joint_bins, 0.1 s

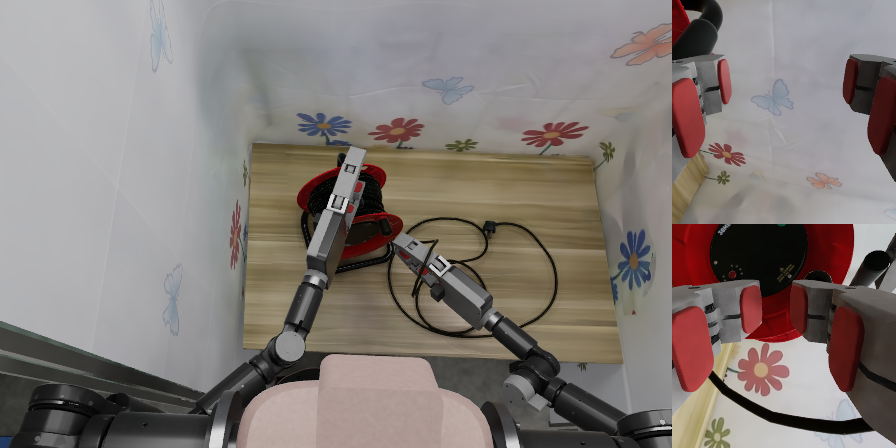R joints -107 72 -139 83 22 17 67, 468 -106 232, 68 69 -26, 17 19 97, 29. L joints -73 -122 127 -67 136 28 160, 576 5 400, 95 -28 -15, 16 0 99, 102. Camera 33 43 1531, 35 0 -94, 4 -100 1

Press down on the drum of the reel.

127 129 134 136 126 105 128 76 128 128 128 128 128 128 128 255
